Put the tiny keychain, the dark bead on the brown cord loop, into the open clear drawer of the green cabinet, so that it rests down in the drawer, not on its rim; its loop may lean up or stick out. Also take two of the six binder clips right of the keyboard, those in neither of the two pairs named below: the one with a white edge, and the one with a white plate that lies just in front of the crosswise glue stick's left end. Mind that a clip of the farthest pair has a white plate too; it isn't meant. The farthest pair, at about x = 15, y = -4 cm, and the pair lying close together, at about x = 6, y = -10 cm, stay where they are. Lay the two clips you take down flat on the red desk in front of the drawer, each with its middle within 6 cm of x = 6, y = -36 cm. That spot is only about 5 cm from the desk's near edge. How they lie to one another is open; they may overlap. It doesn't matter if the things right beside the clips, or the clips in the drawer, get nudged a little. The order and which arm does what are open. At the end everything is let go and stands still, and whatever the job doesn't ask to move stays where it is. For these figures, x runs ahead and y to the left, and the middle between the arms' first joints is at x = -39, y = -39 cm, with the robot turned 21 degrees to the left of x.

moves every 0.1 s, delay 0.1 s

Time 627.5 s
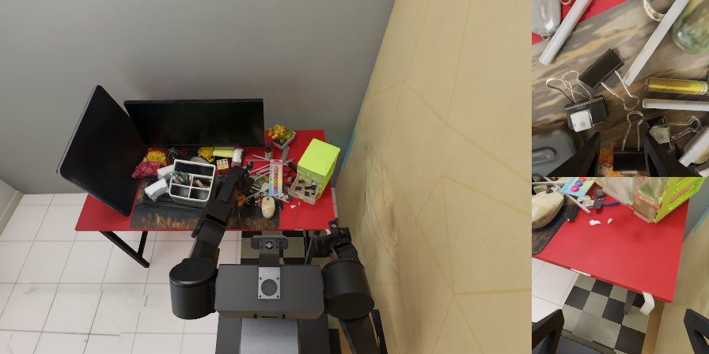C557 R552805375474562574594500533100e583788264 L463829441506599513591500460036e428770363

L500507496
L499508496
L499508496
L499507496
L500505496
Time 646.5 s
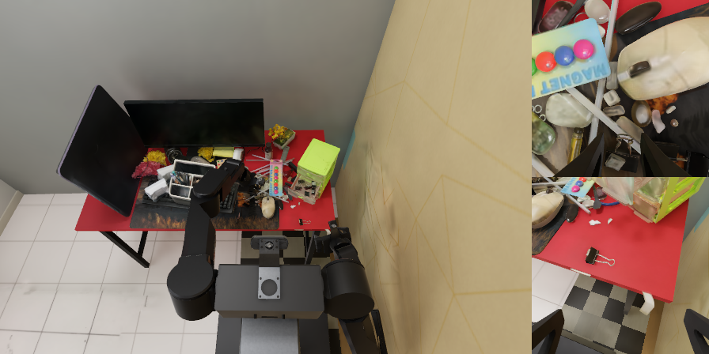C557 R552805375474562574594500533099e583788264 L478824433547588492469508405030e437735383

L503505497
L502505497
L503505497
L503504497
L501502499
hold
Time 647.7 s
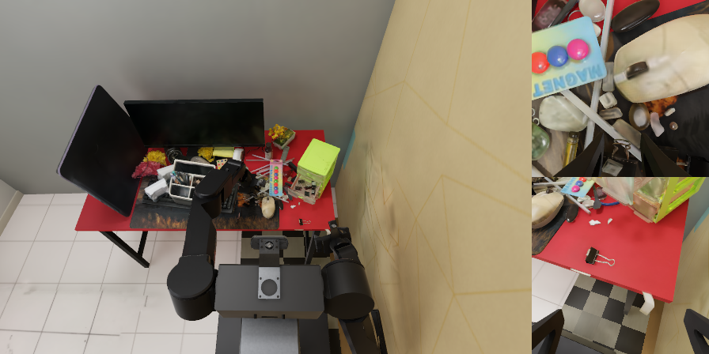C557 R552805375474562574594500533099e583788264 L479825433546588491468507406025e439735383

L500500500500500500487
hold
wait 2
L497495504
L494490509
L492482510
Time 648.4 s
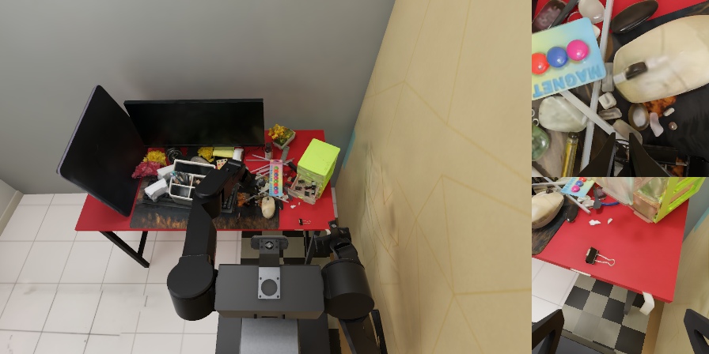C557 R552805375474562574594500533099e583788264 L478825433547588490467507406011e438735383

L492475510
L500463505
L498458501
L498469501501500497490
L499483503502500497490
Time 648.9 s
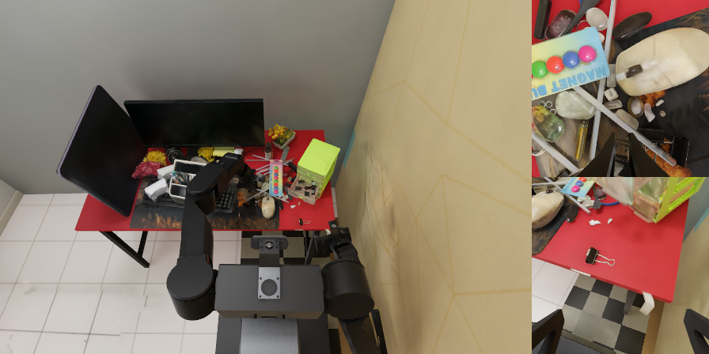C557 R552805375474562574594500533099e583788264 L477816433542590490467505406011e433730384

L500494502
L500494501
L497495502
L497495502
L496497502
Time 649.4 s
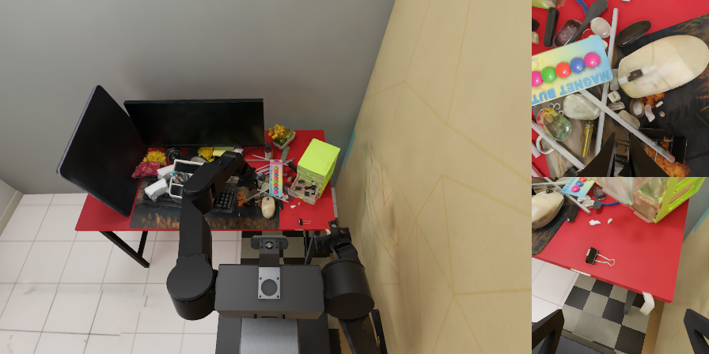C557 R552805375474562574594500533099e583788264 L478813433544589491467507406011e430729384

L497498501
L498498501
L500498501
hold
hold
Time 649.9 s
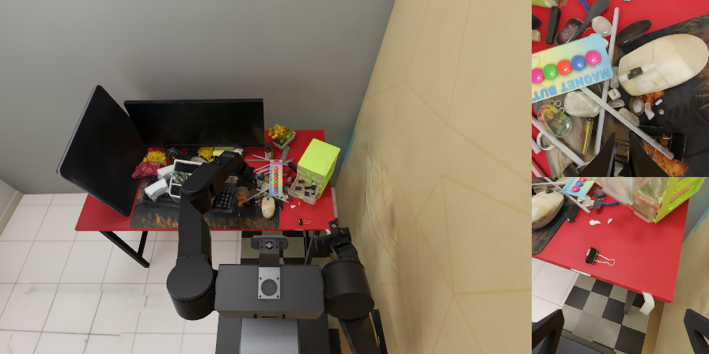C557 R552805375474562574594500533099e583788264 L477812433545589491467507406011e428730383

L509498490502498503490
L519497480504497506490
L531496468503499503490
L535502462502500504490
L535502463503501504490
L533499466504500504490
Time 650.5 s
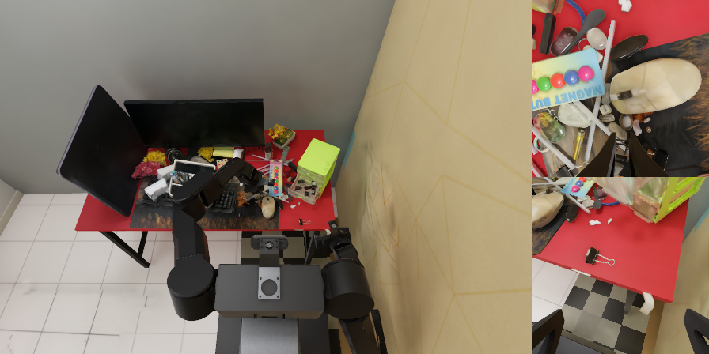C557 R552805375474562574594500533099e583788264 L486810425533594501475510404011e419737379

L531502468504500504490
L533505467503500504490
L534506467502500504490
L538507468502501504490
L545507467501501503490
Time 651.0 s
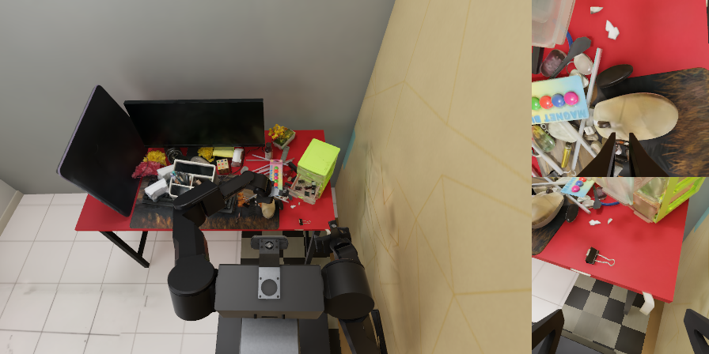C557 R552805375474562574594500533099e583788264 L496810416522597512481517403011e420744377

L547509465501502503490e531525497
L544512467501502503490e532525496
L543514470501501503490
L541511475502500503490
L538516479502501503490
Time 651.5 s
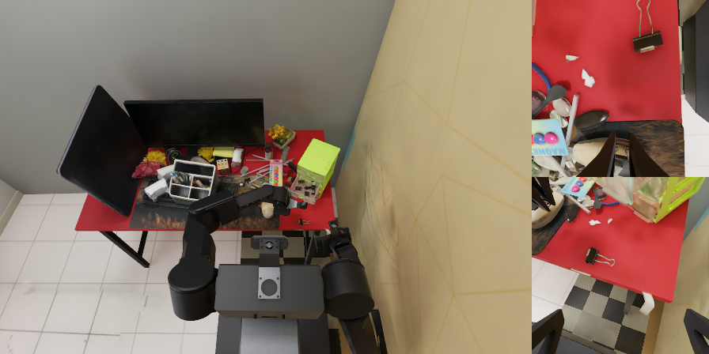C557 R552805375474562574594500533099e583788264 L513814405514598517483519403011e432753376

L532523479501501503490
L524523484500500503490
L513521492
L507519499e513500501
L503518501e511499501
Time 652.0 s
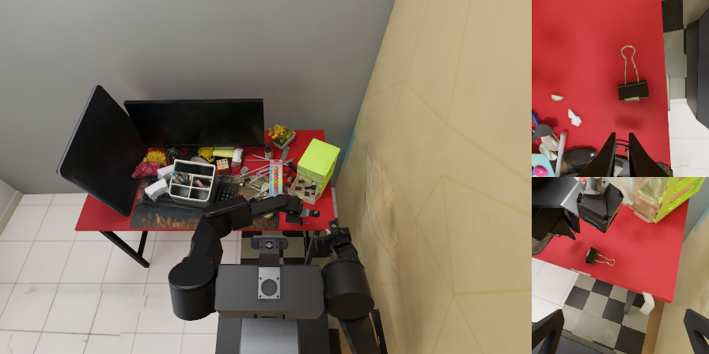C557 R552805375474562574594500533099e583788264 L523821400511598519483521404011e443757375

L504511498
L507505499
L508505499
L507507500
L505508500
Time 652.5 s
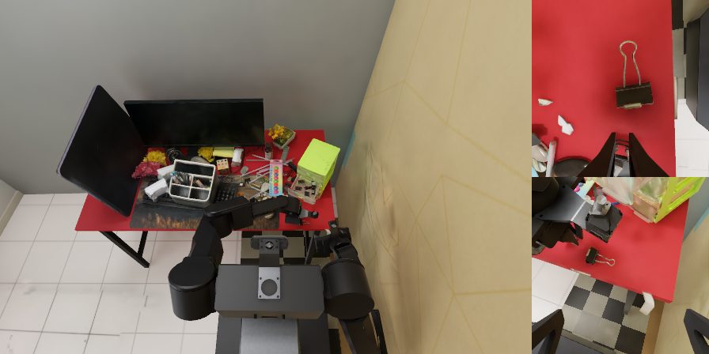C557 R552805375474562574594500533099e583788264 L522826401510598518484520403011e444757375

L506508499
L506506498
L507505497
L508504496
L507504496
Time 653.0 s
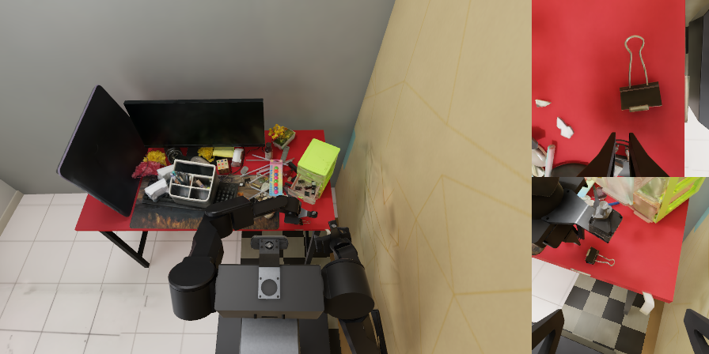C557 R552805375474562574594500533099e583788264 L521828402510598518484520403011e445757375

L507503496501501501520
L507503496501501501520
L508502495500502500517
L508501495
L507502496
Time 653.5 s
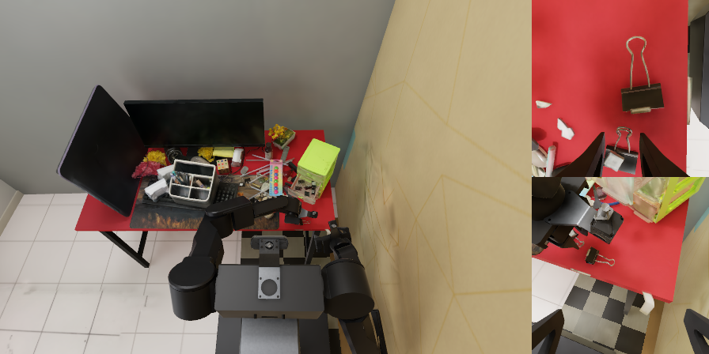C557 R552805375474562574594500533099e583788264 L521828403510598519484521404028e445757375

L507502495
L505501497
L503501498
L501501499
hold
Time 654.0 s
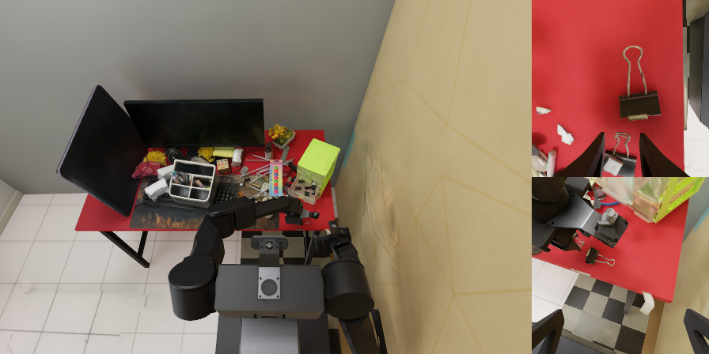C557 R552805375474562574594500533099e583788264 L523828402510598519483521404028e446757375

L501501498
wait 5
L500494502
L500488504
L500473503
L500461500500499499500
L486458502501492496500
L465466504500483495500
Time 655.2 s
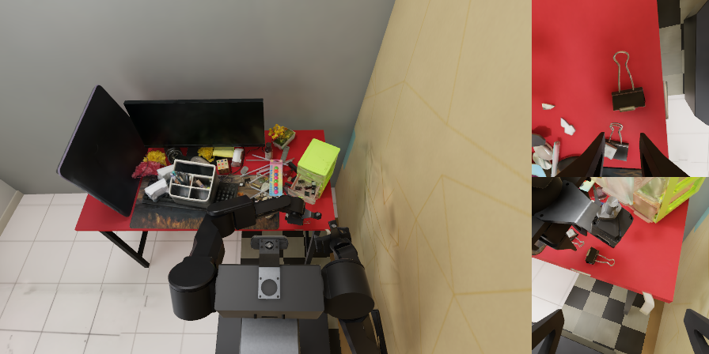C557 R552805375474562574594500533099e583788264 L524821399508598518483519403028e444756375

L448483503498480496505
L450493498497480496505e449502490
L457497494496481496500e457499491
L457494498499483497500
L456496498498481497500
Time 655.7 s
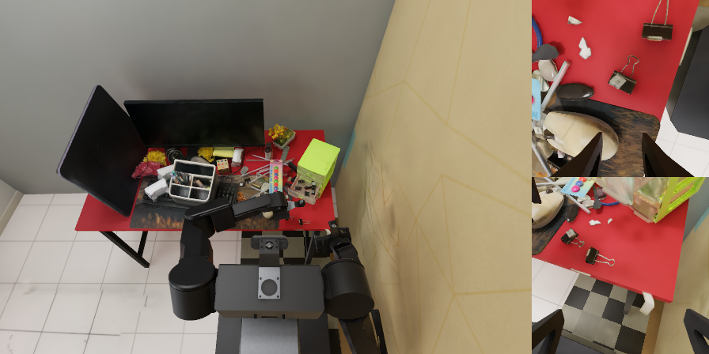C557 R552805375474562574594500533099e583788264 L505813401508598519519517403032e425757372

L456499495497481497500
L458497497497481496500e463493488
L458495498497480496500e464488490
L455495501499481499500
L459495500499481498500
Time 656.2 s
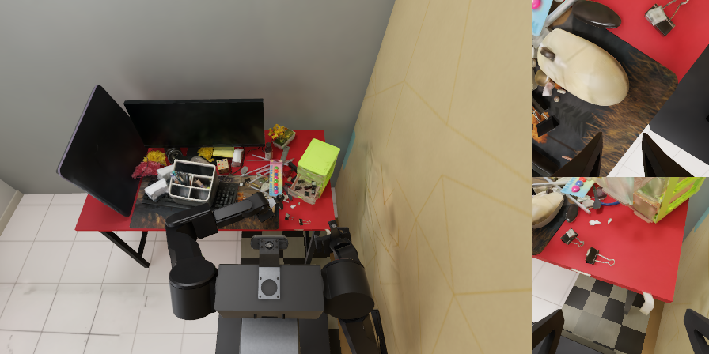C557 R552805375474562574594500533099e583788264 L487814399507598516549511414032e410758366

L462498496497481497500
L461499495497481497500e470489487
L460498498498480497500e471485489
L457497500499481499500
L461500500498481497500
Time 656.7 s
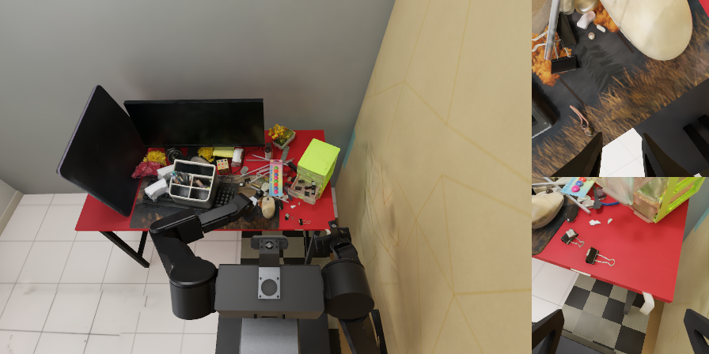C557 R552805375474562574594500533099e583788264 L468814398505599514578505438032e396756358

L462504498498480497500
L467512497498484498500e482495487
L475517498498489498500e487495491
L481517500499494501500
L487515502499496501500
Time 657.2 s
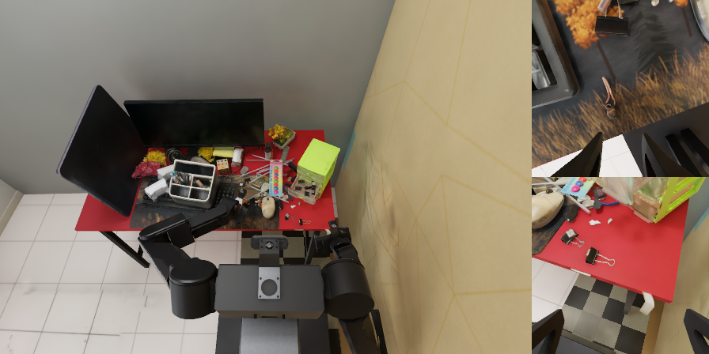C557 R552805375474562574594500533099e583788264 L457819398507599514591499459032e389756352

L490513500
L493509500
L494506500
L494506500
L494504500e498495502
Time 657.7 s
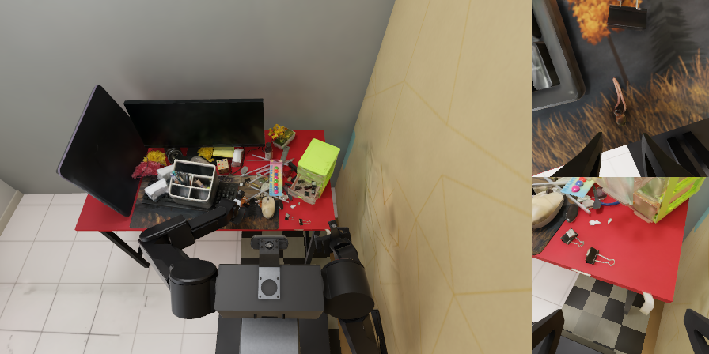C557 R552805375474562574594500533099e583788264 L454823398506599514592500461032e389757351

L495502500e498494503
L495500500
L495494507
L495494507
L495495506
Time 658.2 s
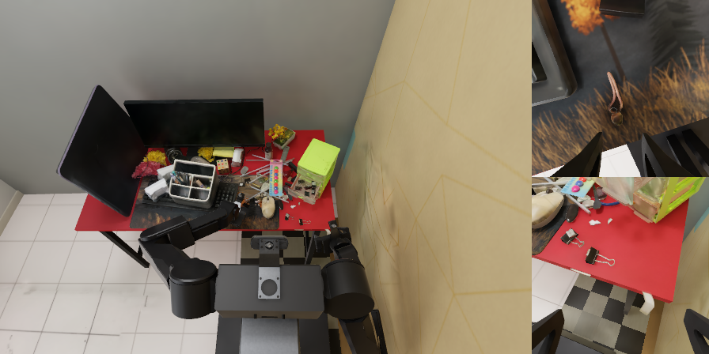C557 R552805375474562574594500533099e583788264 L455825396506599512592499461032e390757352

L497496504
L497499502
L497499501
L497499501
L497500501
L497500501
L498500500
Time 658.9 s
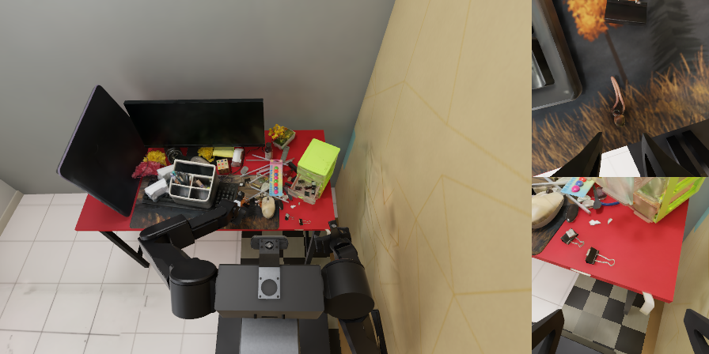C557 R552805375474562574594500533099e583788264 L454824397506599513592499461032e389756352

hold
hold
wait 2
L501505501
L501510502
L501514501
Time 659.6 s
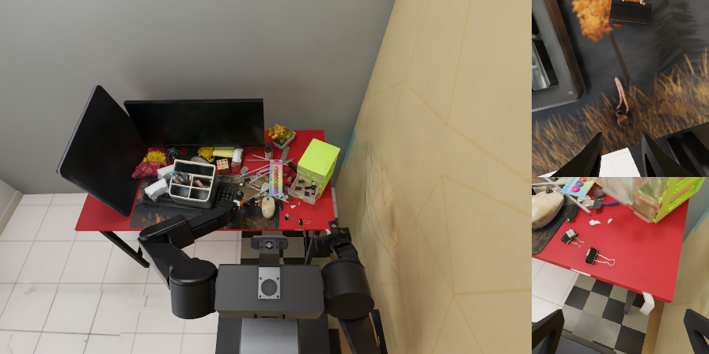C557 R552805375474562574594500533099e583788264 L454825398506599514592500462032e389756352

L504516499
L504514497
L507514494
L510512493
L511510493
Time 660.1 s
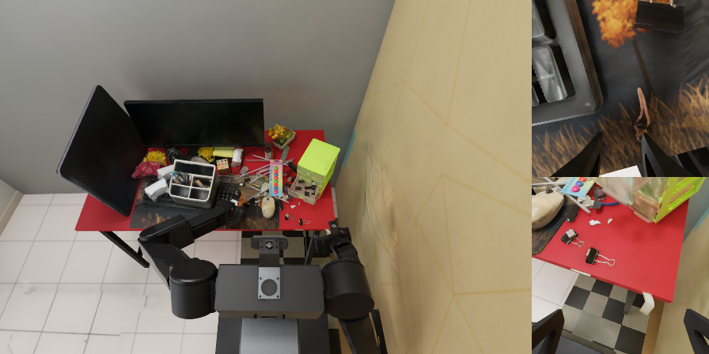C557 R552805375474562574594500533099e583788264 L451828401504599515593502463032e389757352

L511508493
L511507493
L511507493
L511507493
L509506494
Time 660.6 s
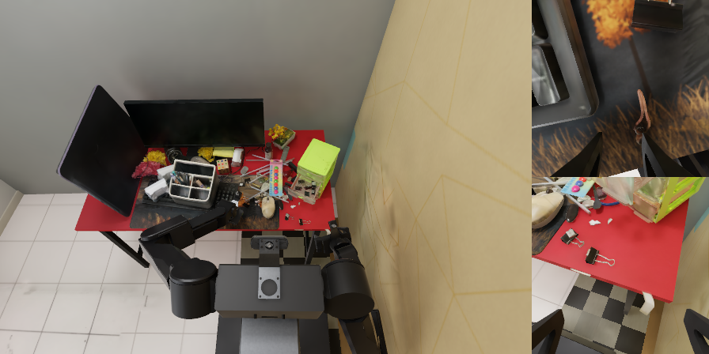C557 R552805375474562574594500533099e583788264 L452829401505599515593501463032e390757352

L505506494
L503505494
L503505494
L503505495
L503505495
L503505495
L503505495
L503505495
L503505495
L503505495
L503505495
L499497500
L496490506
L498488506500500500507
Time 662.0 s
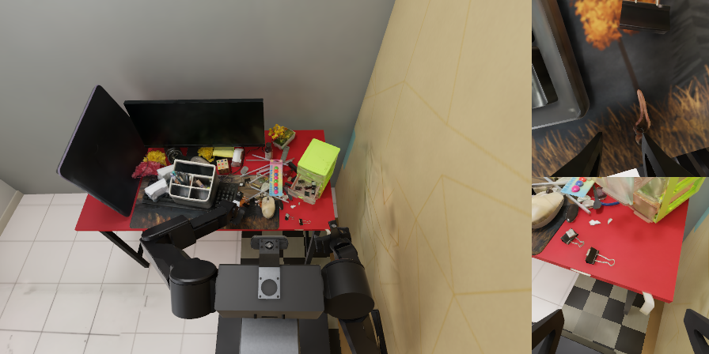C557 R552805375474562574594500533099e583788264 L453829400506599513592499462032e391758352

L499486506502500501507
L504489502502500500523
L509491499503501500520
L510496498502501500511
L512500498
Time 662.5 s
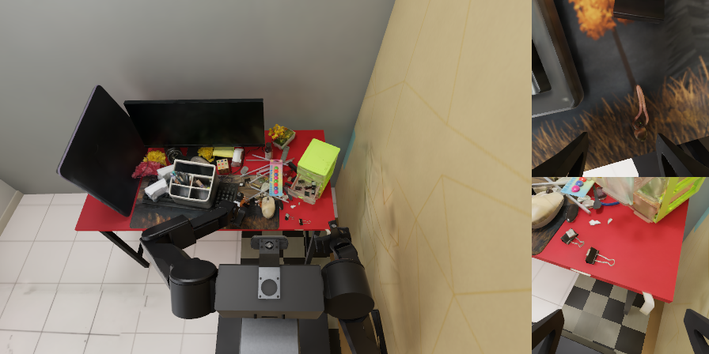C557 R552805375474562574594500533099e583788264 L454829398505599511593499463056e391758352

L508502500
L503504501
L499502504
L498501506
L498500505
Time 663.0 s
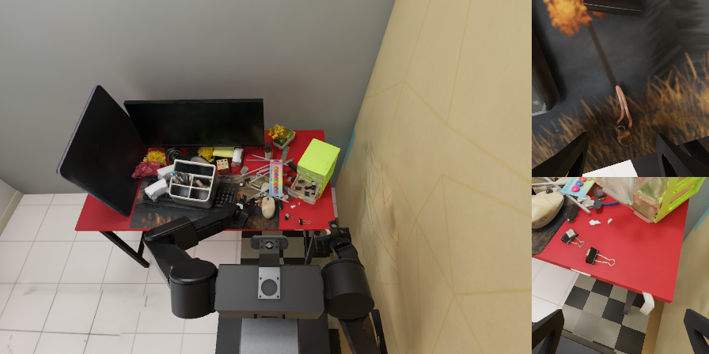C557 R552805375474562574594500533099e583788264 L457831396506599511593498462057e392759352

L498500505
L499500505
L498500505
L498500505
L498500505
L498500505
L498500505
L498500505
L498500505
L498500505
L498500505
L498500505
L498500505
L498500505
L499500504502500501479
L501500503502500500479
L502500501501500500460
L503500499501501500471
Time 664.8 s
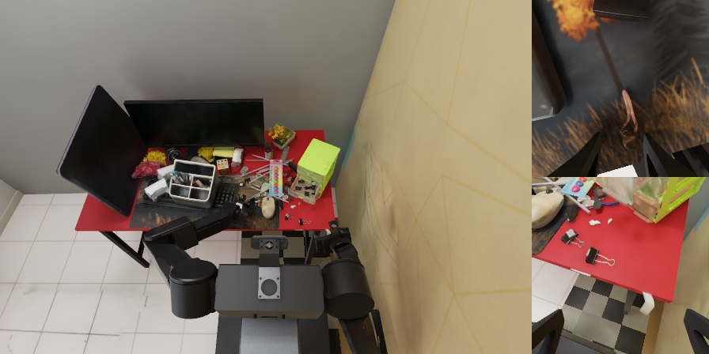C557 R552805375474562574594500533099e583788264 L456831398505599513593500463029e392759352

L503500499500501500483
L503500499
L503500499
L503500500
L504492499502501499500
L504484499503501498500
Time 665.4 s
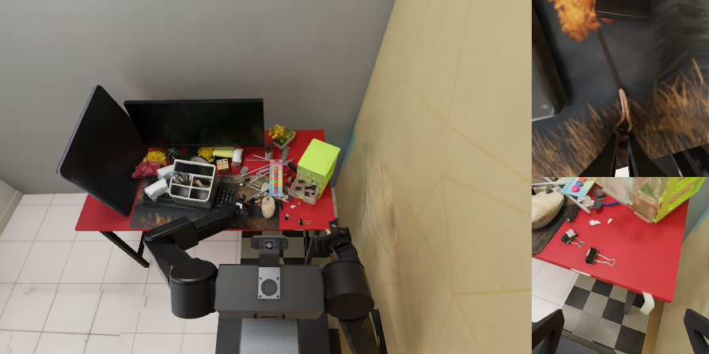C557 R552805375474562574594500533099e583788264 L456831398505599513593500463009e392759352

L505472501507504497500
L502463507510506496500
L500462509510508496500
L495464514511509497500
L494473514509505499500
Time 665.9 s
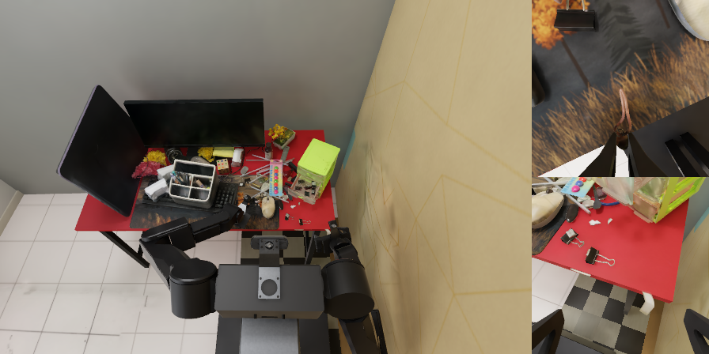C557 R552805375474562574594500533099e583788264 L462822394514597519587497451009e390758351

L491483511505500500500
L490490509503499501500
L489490509503498501500
L489490510503498501500
L489490510503498501500
L491492508
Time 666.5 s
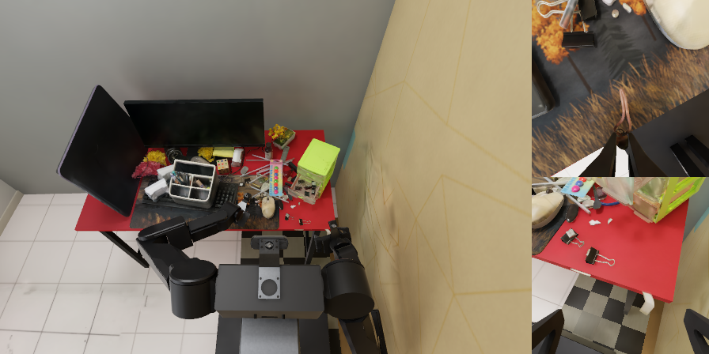C557 R552805375474562574594500533099e583788264 L462819396516596522585498448009e388756351

L496495505
L499497502
L499498502
L499499502
hold
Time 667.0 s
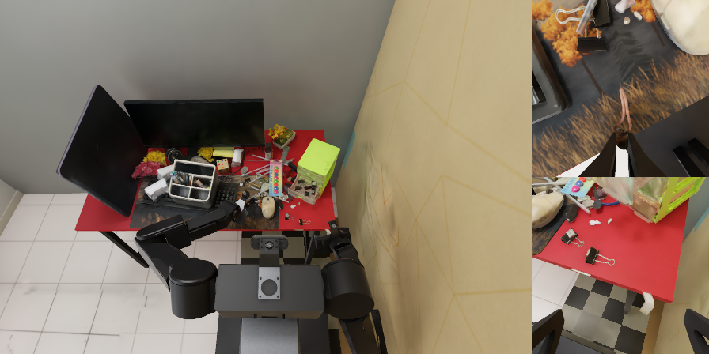C557 R552805375474562574594500533099e583788264 L461817398515596524586499449009e388754352

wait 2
L517485507501503499500
L535470513502505498500
L551458520505507496500
L563457516505510494500
L560462514503510496500
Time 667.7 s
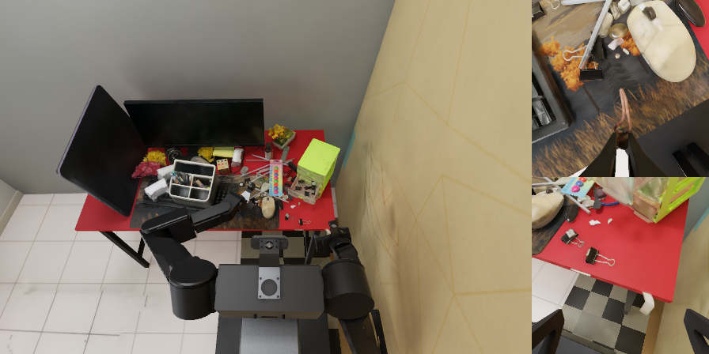C557 R552805375474562574594500533099e583788264 L470806404517595527584500445009e393751359

L555465515503509497500
L551473514502507498500
L544482511500506499500
L539488510499505499500
L529493507499503500500e524485518
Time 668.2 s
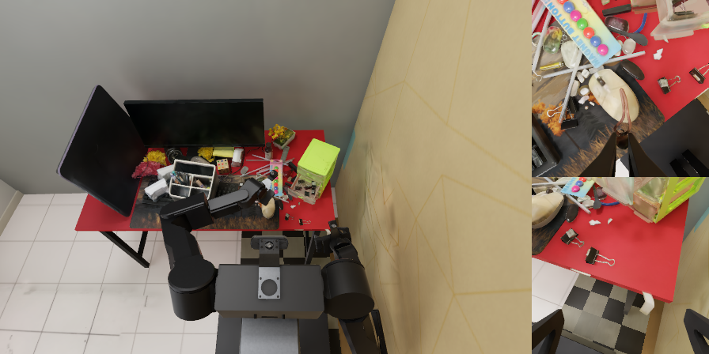C557 R552805375474562574594500533099e583788264 L492791411524593529576501435009e408747371

L531495505498504500500e527483519
L534495508499505502500
L543496508498505501500
L535498503498505501500
L532500504497504501500
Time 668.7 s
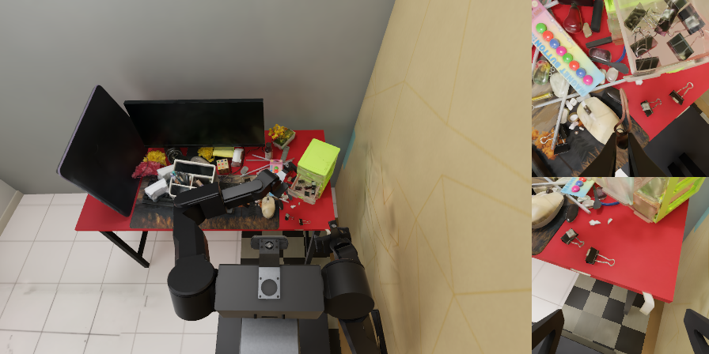C557 R552805375474562574594500533099e583788264 L507786415526593527572501431009e421741378

L533503506496504502500e535485513
L542502509497504502500e545482514
L534499505499504503500
L531507505497503502500
L532514508497504503500
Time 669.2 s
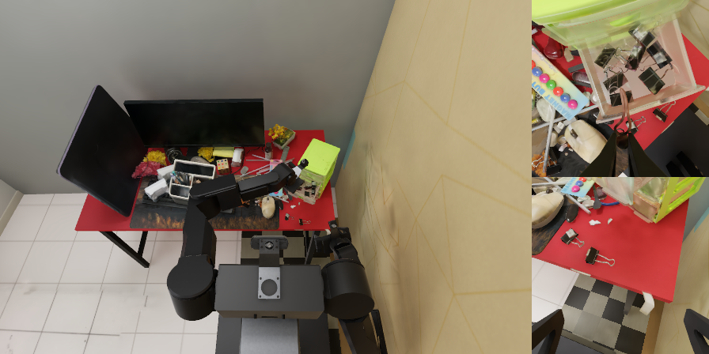C557 R552805375474562574594500533099e583788264 L520785419525594523567500426009e436735383

L537515510497504503500
L531508504497503501500
L517514504498500502500
L508520504498500502500e518498500
L506523504497500502500e517499499
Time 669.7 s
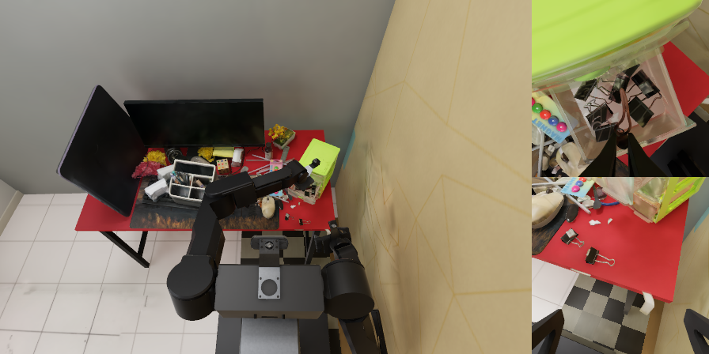C557 R552805375474562574594500533099e583788264 L531789423523595519564500423009e448734384

L510515499
L511511499
L509512496
L507513496
L507512494
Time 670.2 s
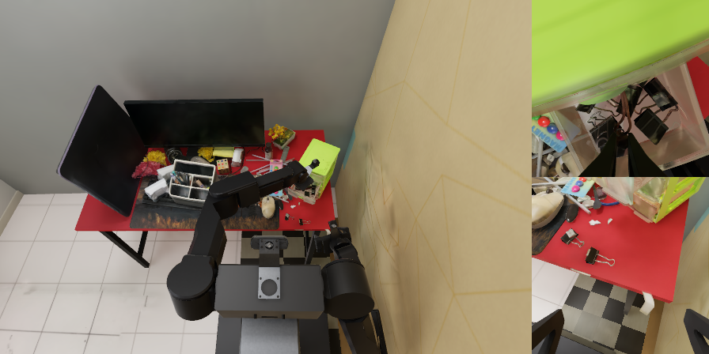C557 R552805375474562574594500533099e583788264 L531796426522596519564500424009e452734384

L509514492498501501500
L510515491497502501500
L510513492498502501500
L508511493
L507510492
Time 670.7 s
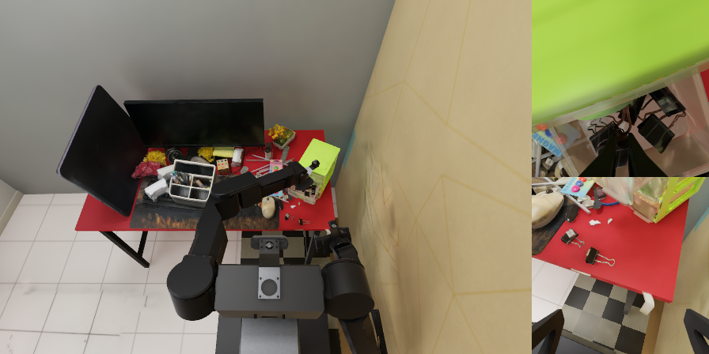C557 R552805375474562574594500533099e583788264 L531799427521596518564501423009e453735383

L508509491498501500510
L508508491498501500510
L509507491498501500508
L509507491
L509507491
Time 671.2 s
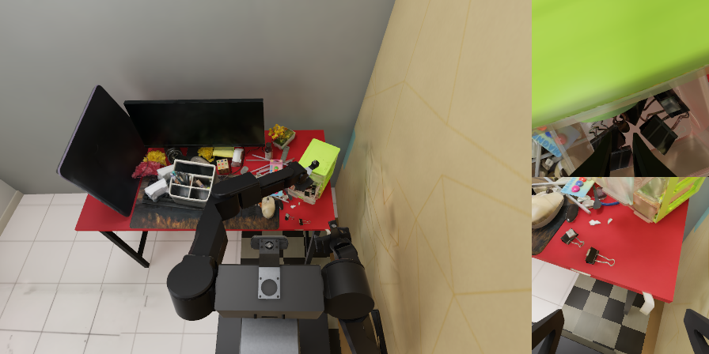C557 R552805375474562574594500533099e583788264 L531799427520596518565501424017e453735383

L507506492
L503503497
hold
hold
hold
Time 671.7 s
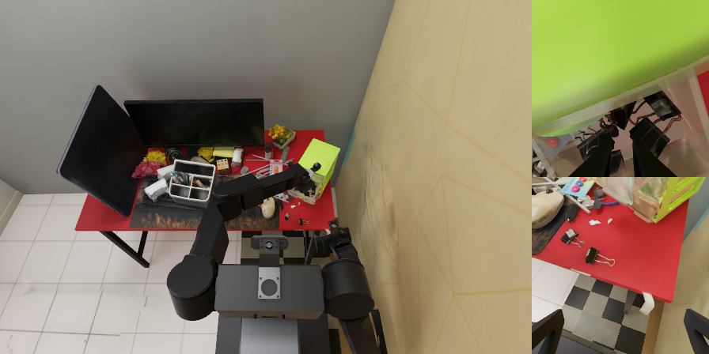C557 R552805375474562574594500533099e583788264 L533801425520596517564500423017e455736383

hold
hold
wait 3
L499494501
L499489503
L500478503
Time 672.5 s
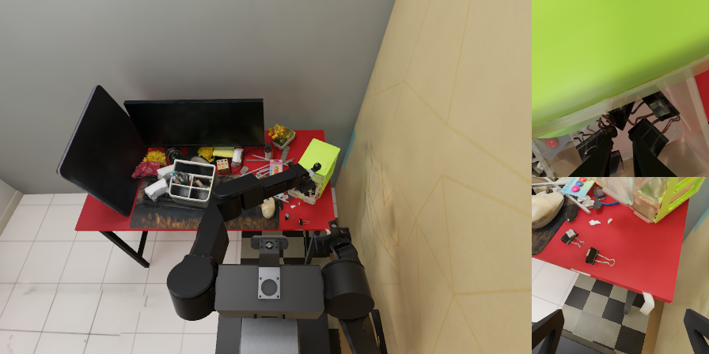C557 R552805375474562574594500533099e583788264 L533801425520596517564500423017e455736383

L499469503
L496456499
L491449494
L481458490
L476468489
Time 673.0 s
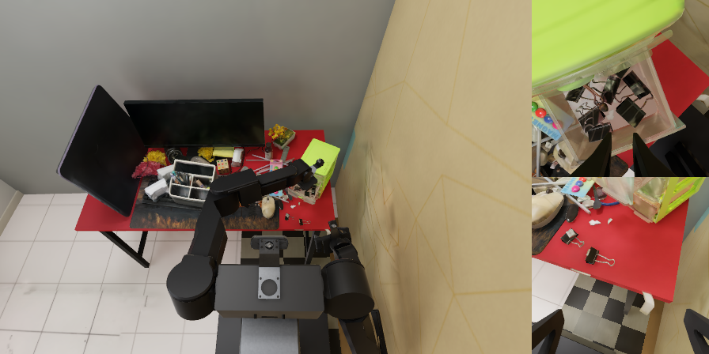C557 R552805375474562574594500533099e583788264 L532787421519597515563500423017e452730385

L479479488
L485481491e479481503
L491485497e487482503
L490489505504501501500
L492496505
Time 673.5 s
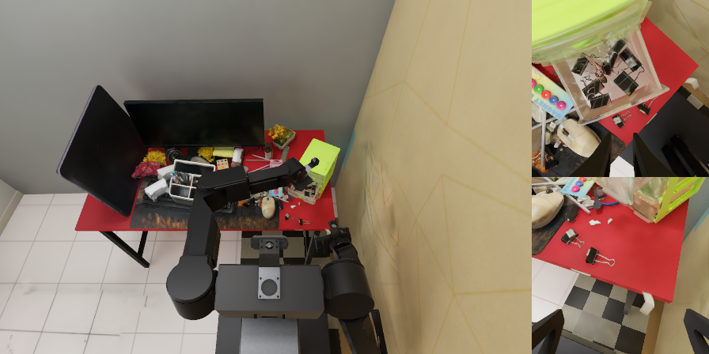C557 R552805375474562574594500533099e583788264 L527779416521597515563498422017e443724386

L491498505
L491498505
L491498505
L494498504
L497498502
